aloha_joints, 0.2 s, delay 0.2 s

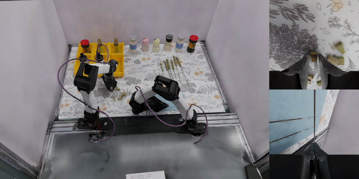R joints 76 124 70 -88 44 61, 135 -155 46, 54 -72 -43, 27 -34 90, 1. L joints -18 94 53 -39 -10 -46, 273 224 16, 23 12 -97, 49 -87 1, 18. Camera -593 17 1155, 61 3 -79, 4 -100 0
[-0.311, 1.639, 0.930, -0.677, -0.178, -0.800, 0.20, 1.332, 2.167, 1.217, -1.533, 0.761, 1.067, 0.01]

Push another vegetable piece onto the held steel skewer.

[-0.312, 1.633, 0.941, -0.692, -0.177, -0.796, 0.11, 1.332, 2.167, 1.217, -1.533, 0.761, 1.067, 0.00]
